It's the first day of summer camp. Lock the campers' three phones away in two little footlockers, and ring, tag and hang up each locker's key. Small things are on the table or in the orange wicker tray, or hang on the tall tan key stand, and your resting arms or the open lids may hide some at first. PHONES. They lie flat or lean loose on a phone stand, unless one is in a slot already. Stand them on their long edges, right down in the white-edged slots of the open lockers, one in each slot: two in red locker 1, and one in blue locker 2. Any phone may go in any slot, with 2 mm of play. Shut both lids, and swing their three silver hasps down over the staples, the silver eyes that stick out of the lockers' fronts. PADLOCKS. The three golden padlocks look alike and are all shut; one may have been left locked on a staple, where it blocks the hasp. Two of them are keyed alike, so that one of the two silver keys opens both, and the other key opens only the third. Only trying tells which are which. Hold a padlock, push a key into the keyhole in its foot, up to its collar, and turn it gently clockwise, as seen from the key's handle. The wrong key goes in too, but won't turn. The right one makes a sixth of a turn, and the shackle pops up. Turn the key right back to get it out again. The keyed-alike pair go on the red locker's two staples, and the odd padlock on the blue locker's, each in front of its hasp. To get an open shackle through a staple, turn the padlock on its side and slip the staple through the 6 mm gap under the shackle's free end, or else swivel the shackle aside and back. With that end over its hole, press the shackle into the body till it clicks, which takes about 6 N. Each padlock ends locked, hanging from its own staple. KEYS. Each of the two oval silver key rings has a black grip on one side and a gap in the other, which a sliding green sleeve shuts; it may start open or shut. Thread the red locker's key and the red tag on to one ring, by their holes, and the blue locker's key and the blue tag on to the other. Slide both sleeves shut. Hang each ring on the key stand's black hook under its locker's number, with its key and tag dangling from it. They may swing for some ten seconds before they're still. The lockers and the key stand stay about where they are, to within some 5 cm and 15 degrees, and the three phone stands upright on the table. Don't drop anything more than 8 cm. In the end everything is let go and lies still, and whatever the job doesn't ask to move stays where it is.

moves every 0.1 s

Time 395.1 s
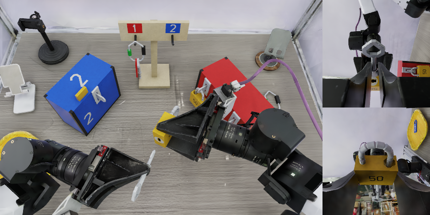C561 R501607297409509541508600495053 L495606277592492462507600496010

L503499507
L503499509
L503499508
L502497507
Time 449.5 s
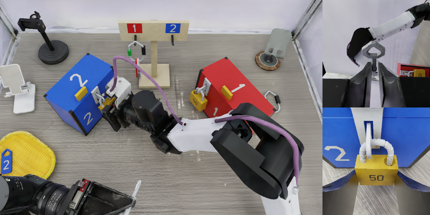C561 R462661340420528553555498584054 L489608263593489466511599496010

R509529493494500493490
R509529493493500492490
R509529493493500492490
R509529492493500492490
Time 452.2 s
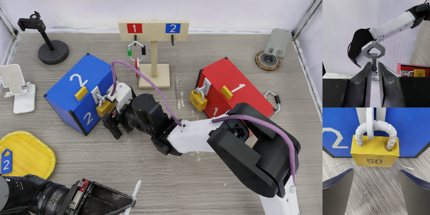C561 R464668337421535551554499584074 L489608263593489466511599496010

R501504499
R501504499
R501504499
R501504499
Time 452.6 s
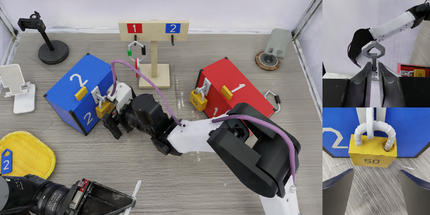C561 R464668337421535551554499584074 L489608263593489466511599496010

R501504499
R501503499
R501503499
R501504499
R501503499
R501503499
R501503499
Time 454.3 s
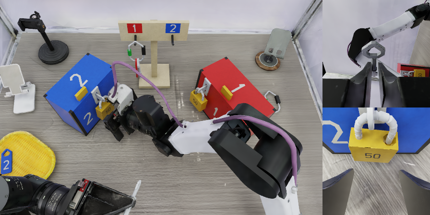C561 R466669335422537550554500584074 L489608263593489466511599496010

R528483484500501500460
R530474487501502501460
R533468494499504500466
R536468499497505498493
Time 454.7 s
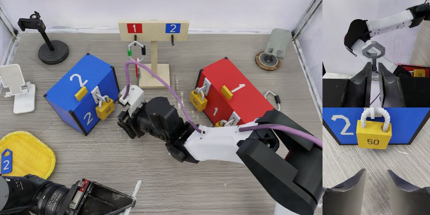C561 R474660332422536552555499583032 L489608263593489466511599496010

R534474501496505497500
R536479501493506496500
R538486498491506494500
R539487498489506493500
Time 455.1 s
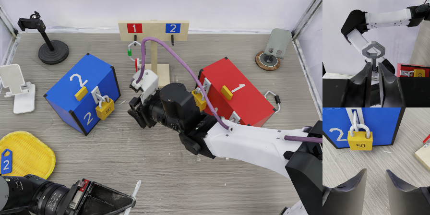C561 R483648334426537556560500580030 L489608263593489466511599496010

R540484499489507494500
R539481500489507494500
R537477501490507495500
R536474502491506495500
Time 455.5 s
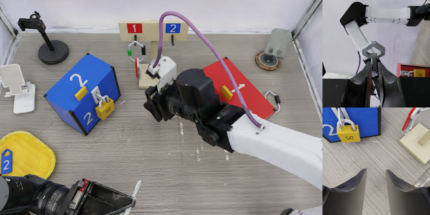C561 R495640335432544559567503575030 L489608263593489466511599496010

R537474502491506496500
R538476501490507496500
R539478501489507495500
R540480500489507495500
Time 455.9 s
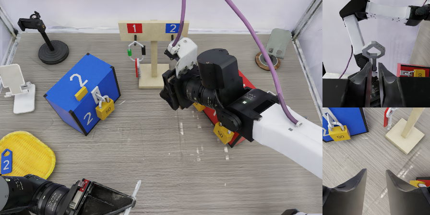C561 R505631337438549561572504569030 L489608263593489466511599496010

R540480500489507495500
R542483499489507495500
R542484499489507495500
R543484499489507495500
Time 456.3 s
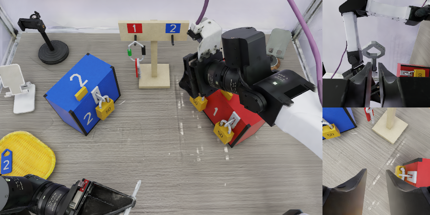C561 R519622340446556563579507561030 L489608263593489466511599496010

R544487499489507495500
R545488499489507494500
R545491499489506494500
R545494499489506494500
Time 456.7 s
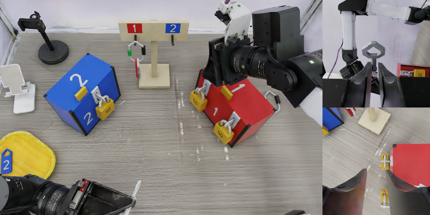C561 R533615342455562564585509551030 L489608263593489466511599496010

R545500500489506494500
R545506500487506493500
R545513502486506493500
R545518504486506494500
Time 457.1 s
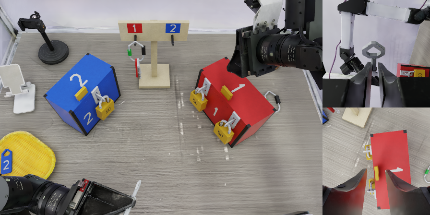C561 R548611343465568564591508541030 L489608263593489466511599496010

R545521503486506494500
R544524503487505494500
R543524504488505495500
R542526505489505495500
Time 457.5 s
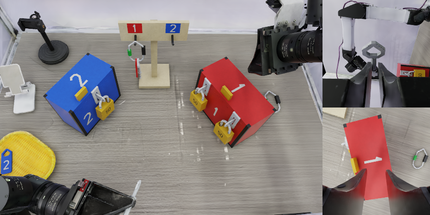C561 R562616344474576560595507531030 L489608263593489466511599496010

R541530506489505496500
R539532507489505496500
R539533507490505496500
R538536507490505496500
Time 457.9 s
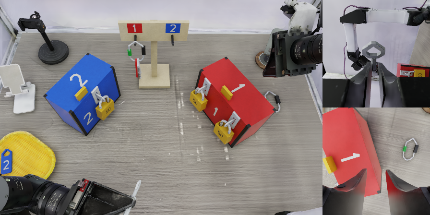C561 R574622346481581556597507523030 L489608263593489466511599496010

R538538507491505495500
R538541507491505495500
R537546507491504495500
R537550507491505495500
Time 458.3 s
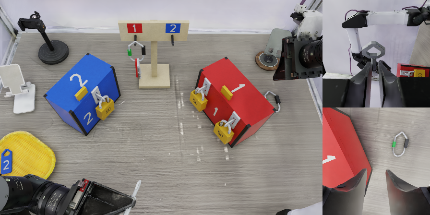C561 R585630348487585552599506516030 L489608263593489466511599496010

R536552507491505495500
R535553507492505495500
R534553507493504495500
R534553506493504496500
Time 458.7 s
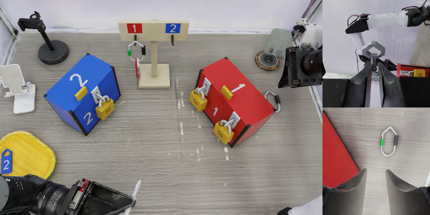C561 R594642349492588547599504509030 L489608263593489466511599496010

R532553507494504496500
R529551507494503496500
R524547506495503496500
R518539504495502497500
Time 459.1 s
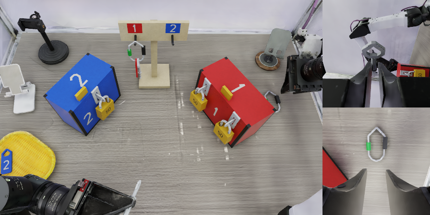C561 R601653352496590544600502505030 L489608263593489466511599496010

R514535504496501497500
R511532503496500498500
R509532502496500498500
R508531500496500499500
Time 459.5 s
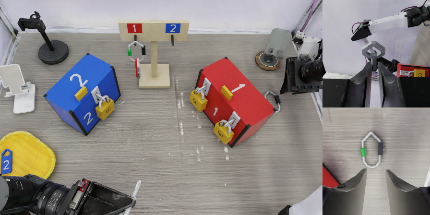C561 R603657354498590544600501504030 L489608263593489466511599496010

R507530499495500499500
R507527498496500499500
R506527499496500499500
R505527498496500499500
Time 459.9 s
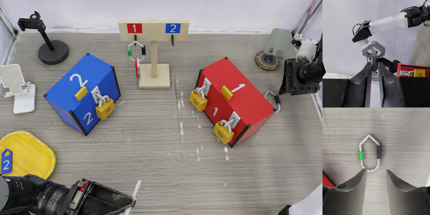C561 R604660355498589545600500503030 L489608263593489466511599496010

R505527498495500499500
R504525496495500499500
R503523495495500499500
R503520495495499499500
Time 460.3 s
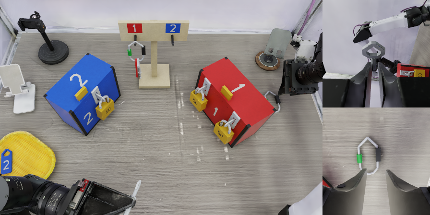C561 R604662356499590544600500503030 L489608263593489466511599496010

R503519494495499500500
R502519494495499500500
R502519494495499500500
R502517494496500500500
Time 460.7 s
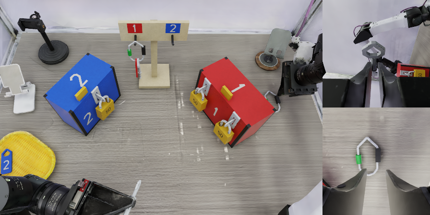C561 R604664355498590543600500504030 L489608263593489466511599496010

R502512495497500500500
R502505498
R502499501
R501498501
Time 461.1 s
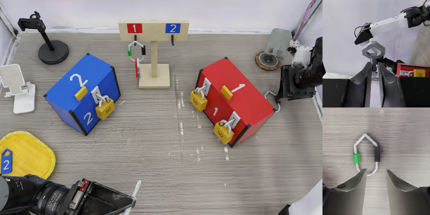C561 R605667354498591540600500504030 L489608263593489466511599496010

R500498501
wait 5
R501503502
R501508504
R501513506
R500517506
R500518505
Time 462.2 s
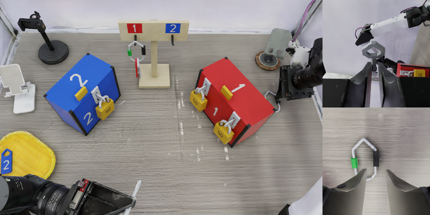C561 R605669356498591541600500504030 L489608263593489466511599496010

R500515505
R499513504
R499513503
R498513502
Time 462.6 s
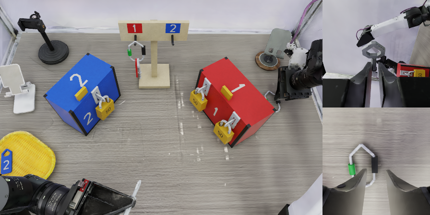C561 R605672357499591541600500504030 L489608263593489466511599496010

R498514502
R497512501
R497510500
R497507499
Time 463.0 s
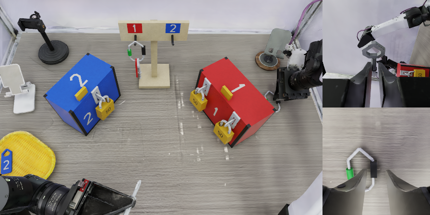C561 R606674358499591542600500504030 L489608263593489466511599496010

R497506498
R496506498
R496506498
R497506498
R498504498
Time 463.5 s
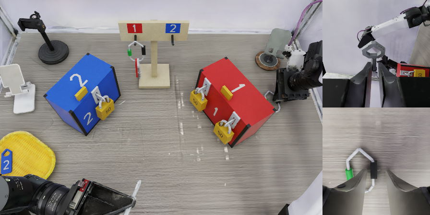C561 R606675358499591541600500504030 L489608263593489466511599496010

R499502498
hold
hold
hold
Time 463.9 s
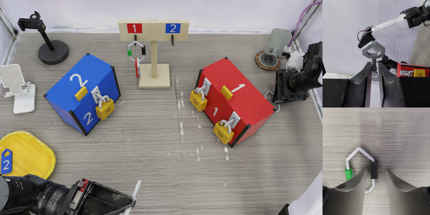C561 R606676357498591541600500503030 L489608263593489466511599496010

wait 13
R500500501
R500500501500500499470
R500500501500500499470
R500500500500500499481
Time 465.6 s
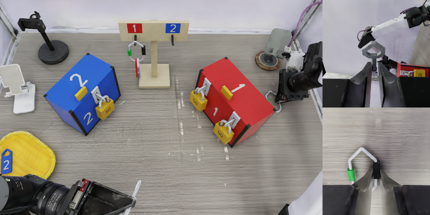C561 R606676357499591541600500503010 L489608263593489466511599496010

R500500500500500500491
R500500500500500500491
R500500500500500500491
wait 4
R500495499 L500501503498500501491
R500490498 L500502505495499503491
R499476495 L499504510489497506491
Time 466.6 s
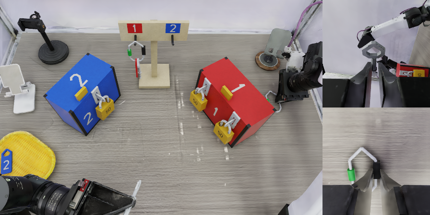C561 R606676357499591540600500503010 L489608263594489467510599494010

R497462492501499500491 L498506514484495510491
R493448491 L497506517481494512491
R490438494505498500491 L497505516480494512491
R489438496505498501491 L497508515480495512491
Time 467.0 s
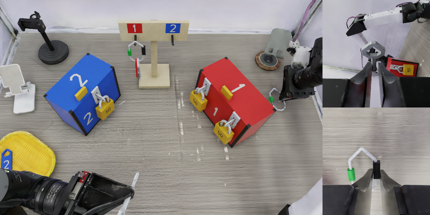C561 R605666355499591541600499503010 L488609267596493473502598481010

R484442496505497501491 L497511513480495512491
R480445494505496502490 L497510513481495511491
R476446493505496503491 L497509512481495511491
R481456494504497503491 L497508509485496509491
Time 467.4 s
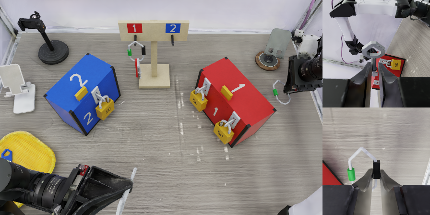C561 R601653353499589545600498505010 L487610271598498478495594467010

R480453496505497503491 L497508510485495509491
R478452495505496504491 L497510511484495509491
R473448493506495505490 L496509513482494510491
R477455495506495504490 L497508511485495508491
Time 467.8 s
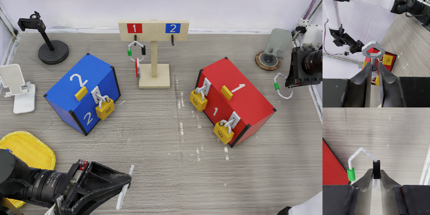C561 R597642352498587549600499507010 L487612274598503483490589455010

R475453494507495504491 L497508510485495509491
R473454493507495505491 L497509509485495509491
R469451492507495505491 L496508511483494510491
R474457494506495505491 L496507509486494508491
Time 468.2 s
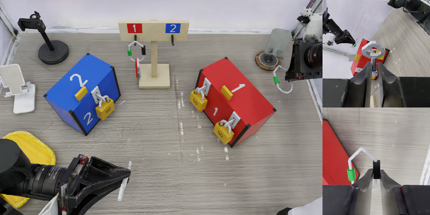C561 R593634351496585552600500509010 L486613276599508487486583446010

R472456493508495505490 L496508508485494508491
R470457491508495505490 L495508507485494509491
R465455489509494506490 L495507509483494510491
R470461491508494505490 L496506508487495508491
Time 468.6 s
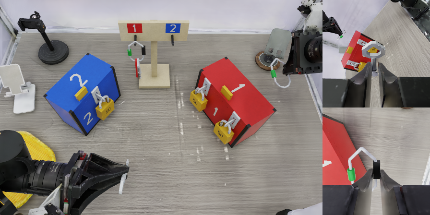C561 R585623349492581558599501513010 L485615279599514491483574434010

R467461491510494505490 L495508507486494508491
R464463490511494505491 L495509506485494508491
R457463488512492506490 L494507508484493509491
R466471490509494505490 L495504507487495507491
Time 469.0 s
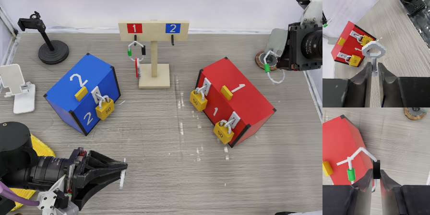C561 R576614347487575565598502518010 L484617281598521495482564425010

R465479491510494506490 L495506507486494508491
R462487493511494506490 L494507505486494508491
R454489491513492506490 L494506506485493509491
R449489491517491506490 L494506507484492509491
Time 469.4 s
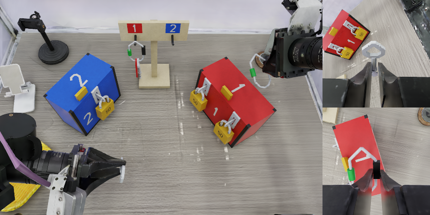C561 R564613342479570568597504525010 L483618283596528497482554417010

R451488494520492506490 L493508508483492510491
R453492496520493507490 L493508507482492510491
R468491503516496505490 L494506505487494507491
R470494506516497505490 L494505503487494507491
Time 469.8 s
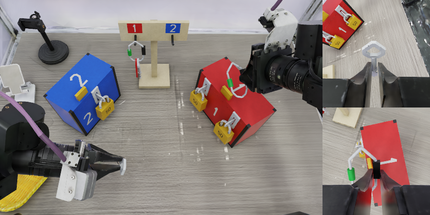C561 R551615338470560574594505534010 L482621286593537499484540410010

R469498505517498505490 L494505503487493507491
R461505499518496506490 L494504505485492508491
R469498500515497505490 L496501504489494506491
R471493504517497506490 L495505504487493507491
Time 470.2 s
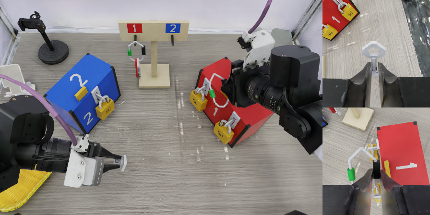C561 R541621335465553577592504540010 L481623287590544501487529405010

R470493506518498506490 L494505504487493507491
R464502501518497506490 L494504504486492508491
R459505498518495506490 L494503505485491509491
R460502500520496508491 L494505505484491510491
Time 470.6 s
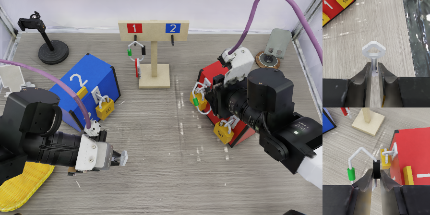C561 R532628332460545579589501545010 L480625289586550501491518402010

R464496503520497508490 L494505504484491510491
R462493502520497509490 L494506504484491510491
R460492503521497509490 L493507503483490511491
R464494503518498508490 L494506502485491509491
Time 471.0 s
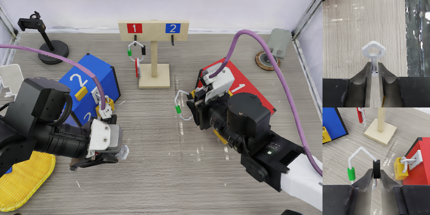C561 R520633329452531582586498551010 L478627292579561501500501400010

R463497501517498508490 L494506502484490510491
R461492500519497508490 L494506502484490511491
R465487500518497508490 L496504502486491509491
R463485496518497507490 L496506502485491510491
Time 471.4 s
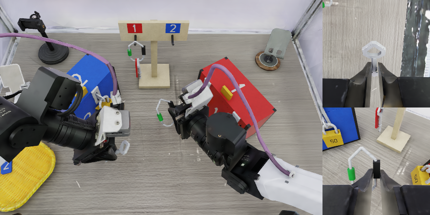C561 R509637327447522582584497555010 L477630294573568500509490401010

R463480494519497507490 L495507501484490511491
R467480495517498507490 L496505501486491510491
R471484490514498505491 L497506501485490511491
R479484489511500504491 L496506500484490512491
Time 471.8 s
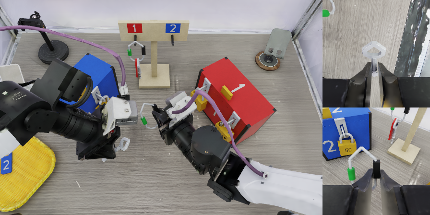C561 R499636324442510581581494558010 L476632296566575497520479404010

R484484489509501503491 L498504500486492510491
R488488490507501502490 L498507500485491512491
R493493493505502501491 L497508499483490513491
R496496497504502500491 L498509500482488515491
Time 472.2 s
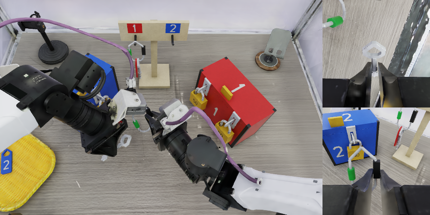C561 R494633320442503581581494558010 L476635298557582492531470410010

R497497499503502499490 L498509501482488515491
R499499501503501499491 L498507498485490513491
L498505497487492511491
R498499500 L498503496488493511491
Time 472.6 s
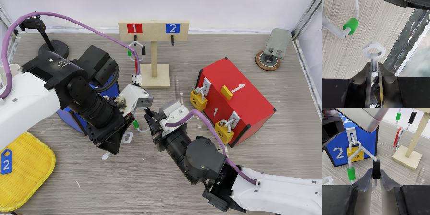C561 R494632320443502582582494557010 L475639301546588486546463419010

R498500500 L499504497488493511491
R498500500 L499502496490494508491
L499502495490495507491
L498501494491495507491
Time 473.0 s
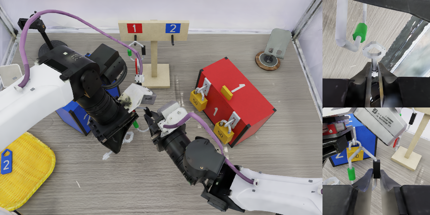C561 R494632320443502582582492557010 L475640301539590481553461425010

L499499495493497505491
L499499494494498503491
L499497493496499502491
L500496493497500501491
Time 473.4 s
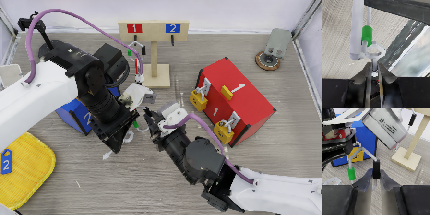C561 R494632320443501582582491557010 L475641302537591480556461427010

L500496494497500501491
L500496494497500500491
L500497495
L500499496
